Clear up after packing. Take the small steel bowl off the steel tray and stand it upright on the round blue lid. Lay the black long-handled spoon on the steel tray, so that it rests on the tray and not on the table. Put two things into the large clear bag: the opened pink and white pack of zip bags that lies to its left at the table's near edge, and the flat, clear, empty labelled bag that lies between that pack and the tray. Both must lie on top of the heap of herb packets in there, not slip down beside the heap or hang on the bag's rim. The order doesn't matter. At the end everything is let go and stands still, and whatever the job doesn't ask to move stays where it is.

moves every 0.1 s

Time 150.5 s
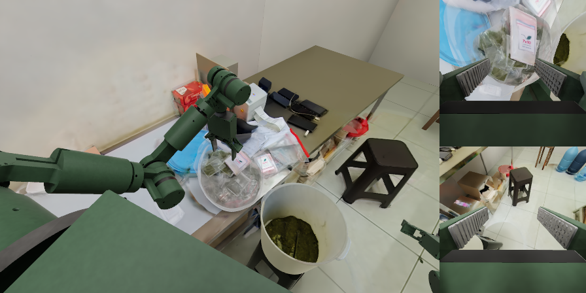C547 R668691324536567564587500451087e606642200 L497661386504600507586500448077e452614333 E526548

L450496477499481499500
L448502475498479500500
L448501476498479500500
L447503476498479500500
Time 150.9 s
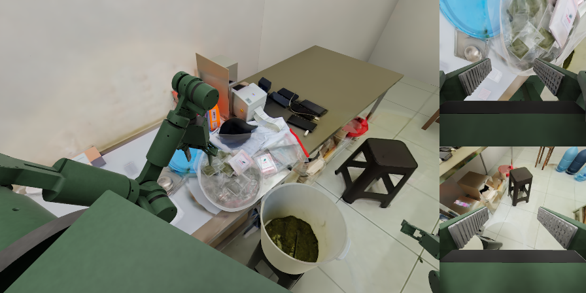C547 R668691324536567564587500451087e606642200 L473661376502600506598499478076e446625324 E526548

L448505476499479500500
L451516477499478500500
L454527478498476500500
L462539481498478500500
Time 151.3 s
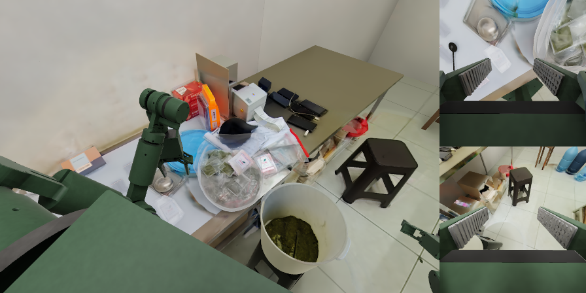C547 R668691324536567564587500451087e606642200 L452670368501600504599499514076e438634313 E526548

L470548485498480500500
L477554487498481500500
L483557490498482500500
L484556490497483500500
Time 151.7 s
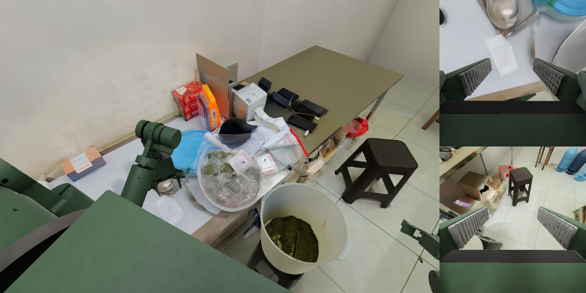C547 R668691324536567564587500451087e606642200 L442693364500600502591499542076e431641298 E526548

L485554490498484500500
L487545491499486500500
L490537492498489500500
L494525495498493500500
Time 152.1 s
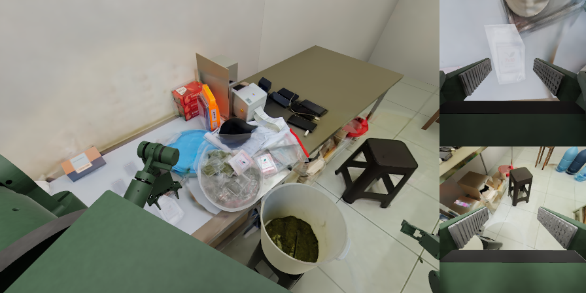C547 R668691324536567564587500451087e606642200 L437712362500600500581500558076e429642289 E526548

L496514497499495500500
L498506499
hold
hold
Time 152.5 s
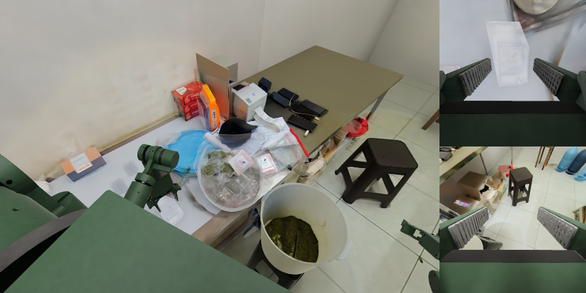C547 R668691324536567564587500451087e606642200 L436714361500600500579500561076e428643288 E526548

hold
L499508499
L499515498
L498515497
L499514498
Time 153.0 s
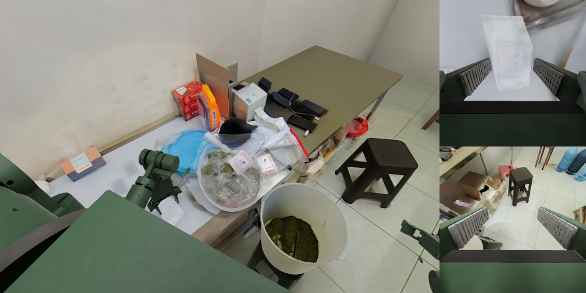C547 R668691324536567564587500451087e606642200 L436720361500600500579500561076e427643287 E526548

L499512499
L499510500
L500507500500501500495
L500505499500501500495
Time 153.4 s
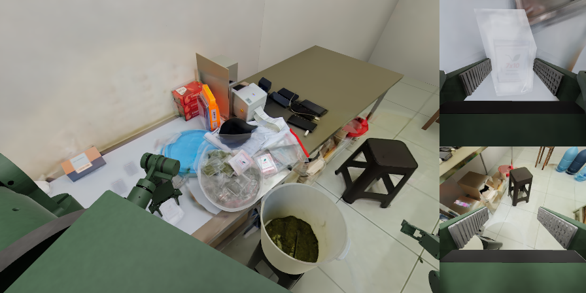C547 R668691324536567564587500451087e606642200 L436724360500600500579500561074e426643286 E526548

L500503500500500501495
L500500500500500501494
L500499500500500500494
L500500500500500500494
